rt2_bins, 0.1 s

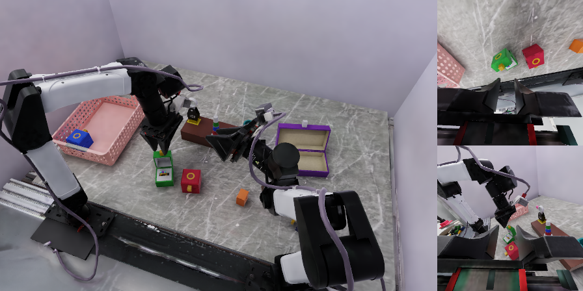R 242 -38 241, 34 91 23, 91 -25 -33, 43. L 228 130 134, 7 -13 -99, -19 -98 11, 35. Camera -211 -204 799, 59 21 -78, 33 -95 -1

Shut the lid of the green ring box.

0 128 128 128 128 128 128 130 131 129 128 130 134 150 150
